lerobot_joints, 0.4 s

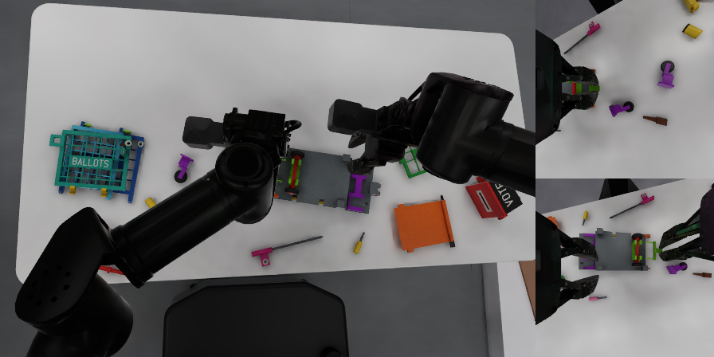R joints -89 -28 106 -89 -48 61 35, 473 -131 78, 0 6 -100, 98 -18 -1, 37. L joints -53 26 -71 -89 162 -45 74, 454 55 39, -4 -21 -98, 98 -18 -1, 13. Camera 300 194 843, 15 -18 -97, -3 -98 18
{"right_j1.pos": -89.2, "right_j2.pos": -27.7, "right_j3.pos": 106.3, "right_j4.pos": -89.0, "right_j5.pos": -48.3, "right_j6.pos": 61.5, "right_j7.pos": 34.7, "right_grip.pos": 38, "left_j1.pos": -52.8, "left_j2.pos": 26.0, "left_j3.pos": -71.1, "left_j4.pos": -89.2, "left_j5.pos": 162.2, "left_j6.pos": -44.8, "left_j7.pos": 74.3, "left_grip.pos": 14}

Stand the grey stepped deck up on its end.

{"right_j1.pos": -87.2, "right_j2.pos": -26.5, "right_j3.pos": 106.8, "right_j4.pos": -86.6, "right_j5.pos": -47.6, "right_j6.pos": 59.9, "right_j7.pos": 34.4, "right_grip.pos": 38, "left_j1.pos": -52.8, "left_j2.pos": 26.0, "left_j3.pos": -71.1, "left_j4.pos": -89.2, "left_j5.pos": 162.2, "left_j6.pos": -44.8, "left_j7.pos": 74.3, "left_grip.pos": 0}
